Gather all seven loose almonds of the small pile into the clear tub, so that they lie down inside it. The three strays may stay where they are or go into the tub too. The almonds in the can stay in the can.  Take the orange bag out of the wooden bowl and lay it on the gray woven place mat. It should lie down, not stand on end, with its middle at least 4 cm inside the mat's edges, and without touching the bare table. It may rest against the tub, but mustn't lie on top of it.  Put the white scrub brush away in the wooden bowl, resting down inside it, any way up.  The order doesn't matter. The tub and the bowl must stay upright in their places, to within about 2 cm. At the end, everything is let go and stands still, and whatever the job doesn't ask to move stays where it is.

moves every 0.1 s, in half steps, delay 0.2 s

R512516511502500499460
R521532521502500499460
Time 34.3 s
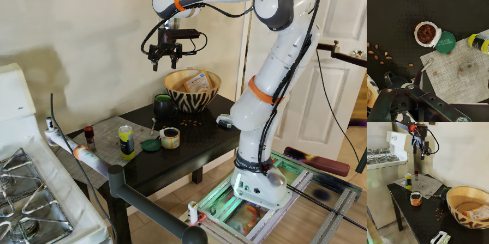C532 R483631556490599490424486437088e572545478

R544570543506502500460
R565600562511504501460
R581628574516506499460
R589644574520506498462
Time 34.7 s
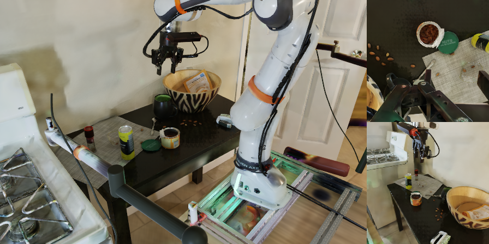C532 R486638560490599491422486438056e571544479

R588650572523506499472
R585652566523506499482
R580652566523506499491
R578652564523506499500
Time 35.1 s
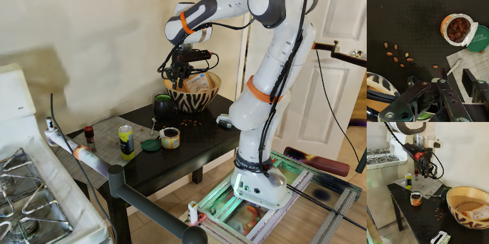C532 R498659570489599501419492441018e569544483

R571646562520504498500
R566642560516502497500
R555628559511500497500
R546618557508500498500
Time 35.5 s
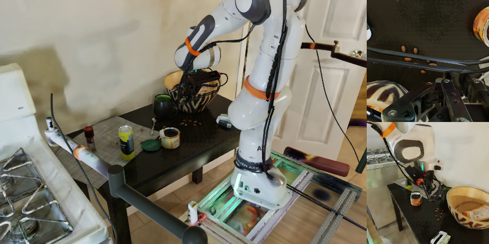C532 R509681578490599511417498444018e561545492

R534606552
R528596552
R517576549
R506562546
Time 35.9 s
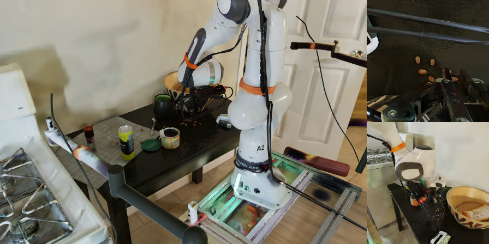C532 R515698583491599514417500444018e551549504

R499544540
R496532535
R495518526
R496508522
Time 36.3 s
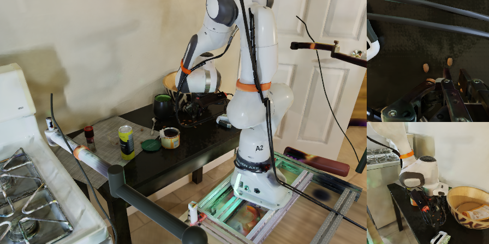C532 R517706587491599514417501444018e545553512

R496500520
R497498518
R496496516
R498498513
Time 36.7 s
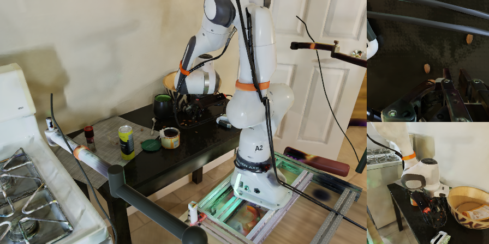C532 R516707588491599514417501444018e544554514

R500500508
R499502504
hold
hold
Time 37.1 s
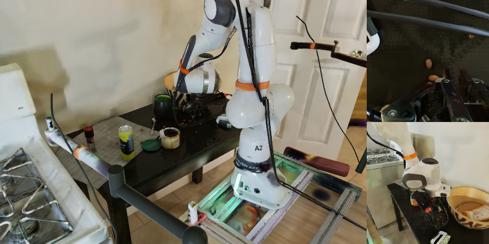C532 R516707590491598515417500444018e544555515

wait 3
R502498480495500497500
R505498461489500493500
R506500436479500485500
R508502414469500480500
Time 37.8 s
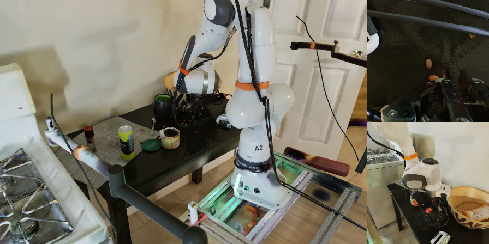C532 R516707589491599514417500444018e544555515

R508502416474502483500
R508500431482502489500
R511502453489502493500
R514504464493502496500
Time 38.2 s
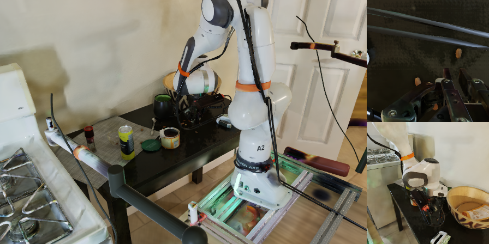C532 R516709580498600503418500443018e542554513

R515502473494502495500
R512498478497502497500
R511498480
R511496480
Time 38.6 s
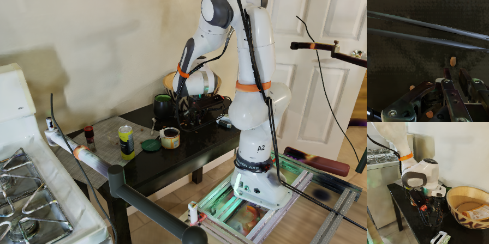C532 R516710578499600502418500443018e542554513

R509496483
R509496483
R508494485
R505494488
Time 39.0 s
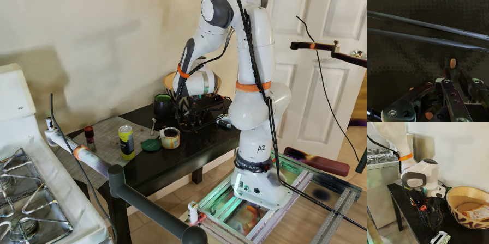C532 R517711577499600501418500443018e542554512

R502492491
R500492494
R501494496
hold
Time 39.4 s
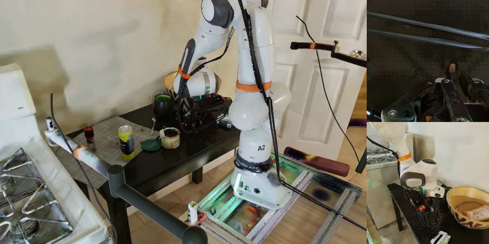C532 R517710576500600501418501443018e542554512

hold
hold
hold
hold
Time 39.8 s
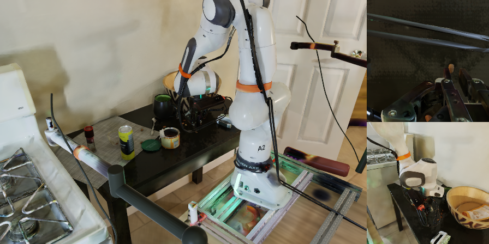C532 R517710575500600501417500444018e543553511

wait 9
R499508502
R499514502
R499518502
R497522505
R496524507
R495522510
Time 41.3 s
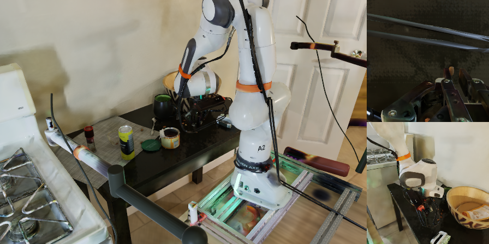C532 R518711574501600500418500443018e542554512

R494524514
R494524516
R494520516
R494518516
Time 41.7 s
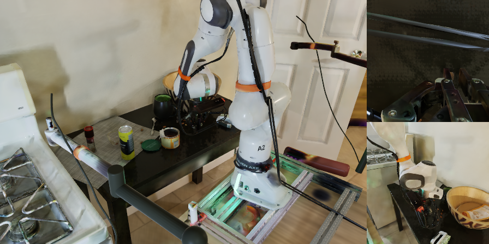C532 R518714574501600499418500443018e541555513

R494516516
R493516517
R493516517
R493516517
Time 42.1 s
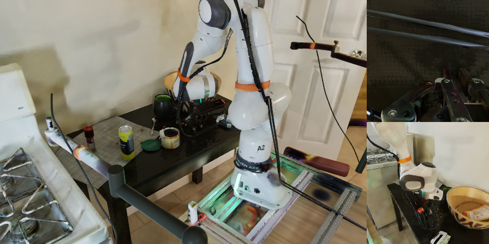C532 R518715574502600499418501443018e540556515

R494516514
R494512514
R494512514
R500500500500500500500
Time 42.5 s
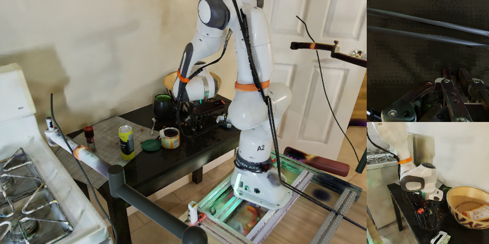C532 R518716574501600499418500443018e539556515

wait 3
R499498502
R497496503
R494496508
R491496511
R491498511
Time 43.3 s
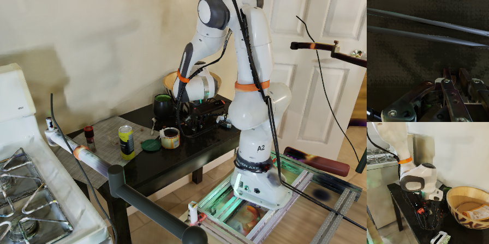C532 R518716574502600499418501443018e539556515

R493500511
R494502508
R495502506
R495502506
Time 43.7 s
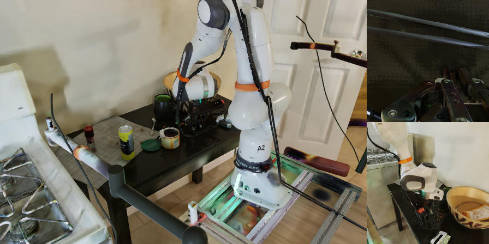C532 R518716575501600499418500443018e539556515

R495502506
R495502506500500500483
R495504506500500500483
R497504505500500500486
R499504502500500500495
R501504502500500500495
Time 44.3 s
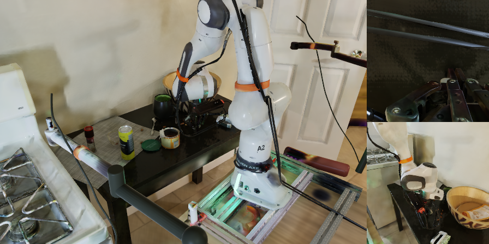C532 R517715575501600499418500443006e539556515

R500504500500500500495
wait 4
R499482498
R499460496
R475416480
R454374466
R414352449
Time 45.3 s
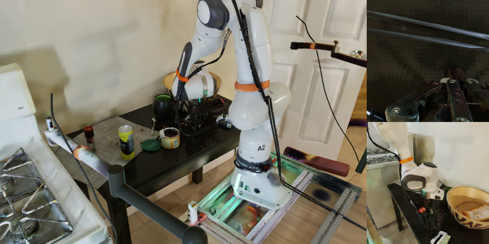C532 R517714575502600498418501442006e541555512

R383344437
R361366433
R347392437
R338426448
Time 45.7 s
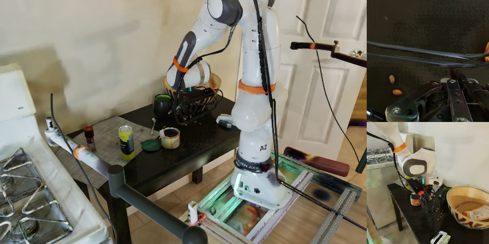C532 R501695569501600498418500442006e546550503

R331454459504502499495
R328480468
R322500476
R320524483
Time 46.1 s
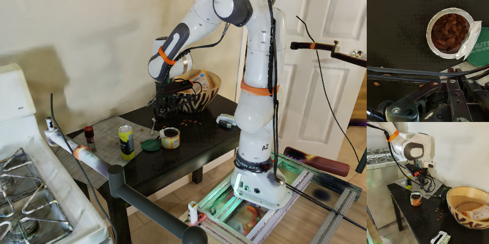C532 R475685561499600499419499442006e544549498

R317538488
R318560492
R319574494499506498495
R349588497
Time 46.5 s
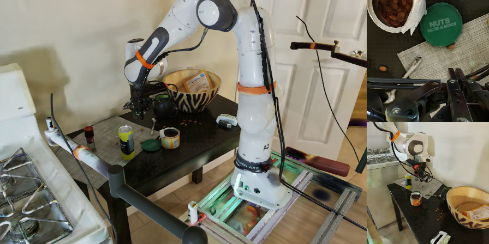C532 R449689556500600500419500441006e529556501

R377596501
R423584507
R453568512
R473542514501504504495
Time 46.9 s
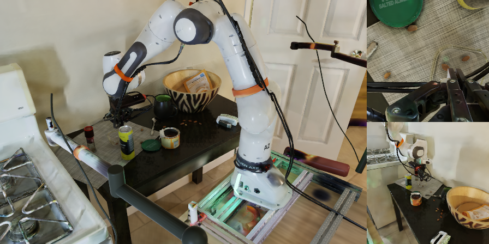C532 R430703554502600500419501441006e514567505

R481522512502504506495
R486504508502504506495
R488494508502504506495
R488488508502504506495
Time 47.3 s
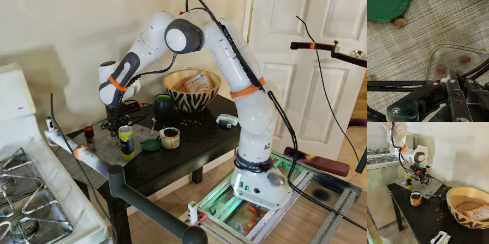C532 R429710555503600499419502441006e509573507

R488488508502504506495
R490488507502504506495
R492490507502504506495
R493490504501504504495
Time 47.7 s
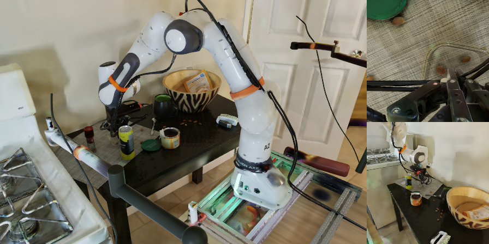C532 R428710555502600500419502442006e508574507

R496492501
R500494500
R499494498
R501496498
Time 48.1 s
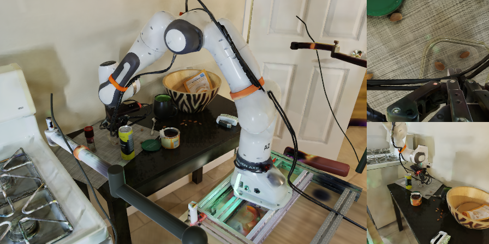C532 R427710556501600500418501443006e508574507

R503496497
R503496497
R504496499
R506498498
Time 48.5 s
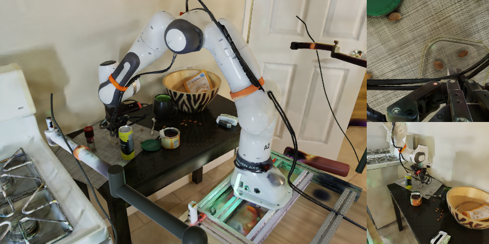C532 R427709556500600500418500443006e509573508

R506500498
R506500498
R506500498
R506500498
R506500498
R506500498
R504500499
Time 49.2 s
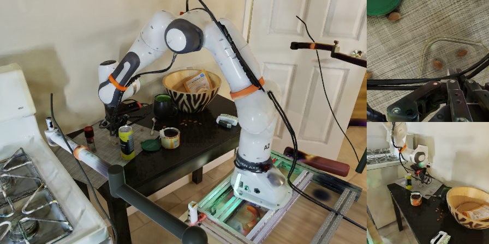C532 R427709556500600500418500443006e509573508

hold
hold
hold
hold
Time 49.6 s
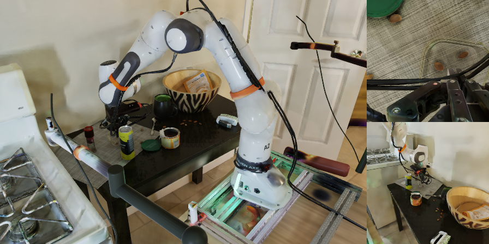C532 R427709556500600500418500443006e509573507

R501500502500500500514
R501500502500500500508
R501500502500500500507
hold
hold
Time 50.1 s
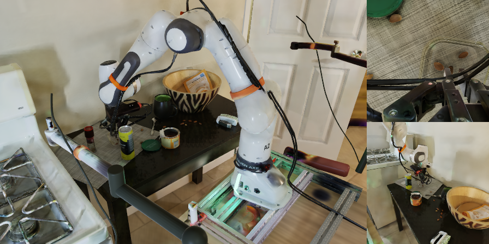C532 R427709556500600500418500443014e509573507

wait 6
R500482500
R500464500
R535440506
R570422510502500501500
R625430525511498507511
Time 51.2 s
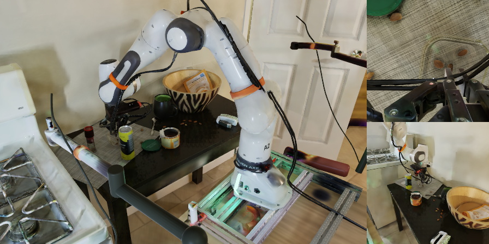C532 R427706556500600500418500443014e512570507

R665444534521494515511
R687466546532490524508
R698484547540490530500
R695498552544488535500
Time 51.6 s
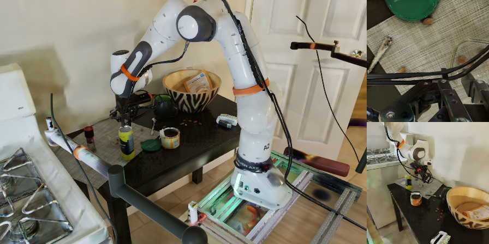C532 R444698563494599509418500443025e522561505

R688506556546488536500
R671512563541488534500
R655516572538490528500
R628520578529492520500
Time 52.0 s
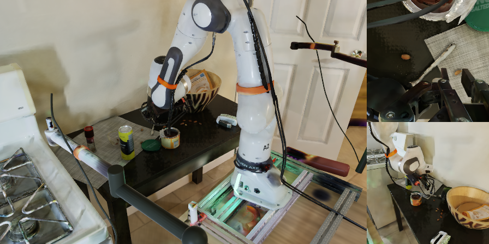C532 R472699573477593530420500440025e533555506

R607526587523492514500
R582530584515494508500
R567532582509494503500
R551530579507496502500
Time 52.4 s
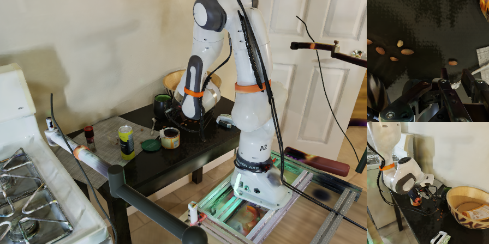C532 R492701582468586539421499438025e536558515

R536528579507496502500
R526528574505496503500
R521530569
R516532566
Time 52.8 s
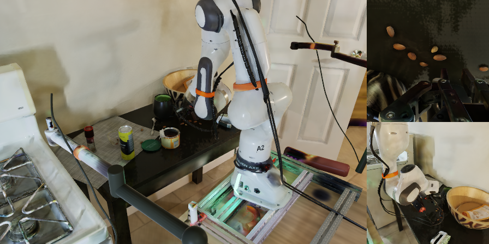C532 R501705591468586540422500437025e539561523

R514532567
R501534560e511542557
R493538554e507544557
R485538546
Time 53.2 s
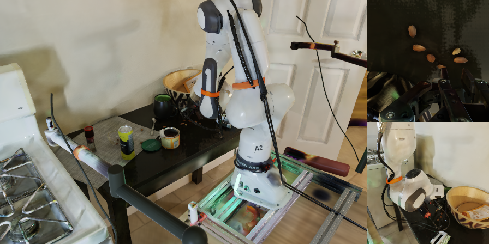C532 R505708597468586540422500437025e541565529

R485538542
R486534538
R486530536
R488524535506500500500
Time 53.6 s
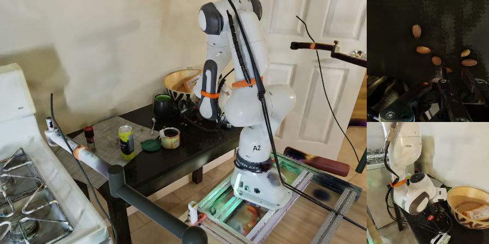C532 R504712599467586539423499437025e541568533

R489522534506500500500e500528527
R491516532507500502500e501524525
R493514527
R500512527
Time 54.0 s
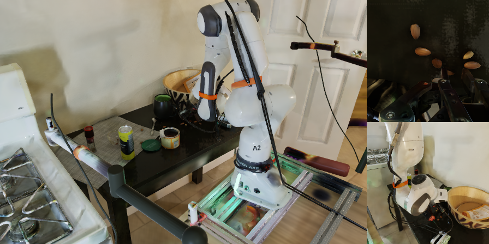C532 R502714601467586539423499437025e541570535

R500510527
R499508525
R497508524
R498508521
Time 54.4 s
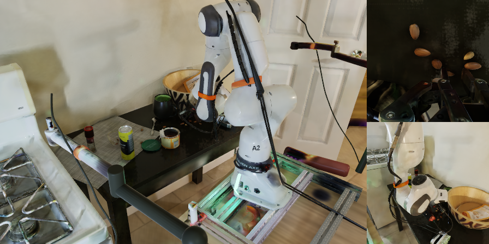C532 R502714601466586539423499437025e541571536

R498508515
R498506509
hold
hold
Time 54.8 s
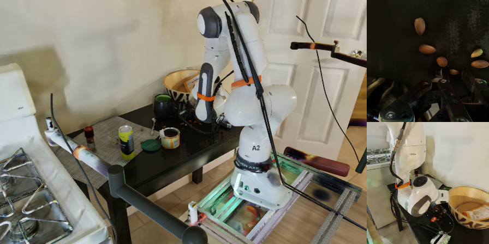C532 R502715604466584541423500437025e541572538

R501502496
R501502496
R501502496
R501502496
R501502496
R501502496
R501502496
R501502496
R501502496
R501502496
R501502496
R501502496
R501502496
R501502496
R501502496498500499476
R501502496498500499476
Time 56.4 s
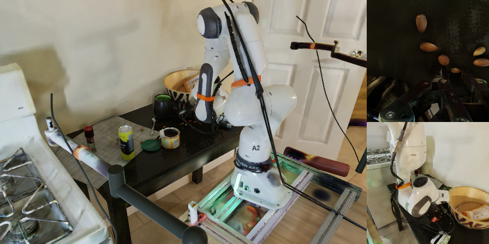C532 R502715605466584542423500437025e541573538

R501502496498500499479
R501502496498500499488
R501502496498500499488
R501502496498500499488
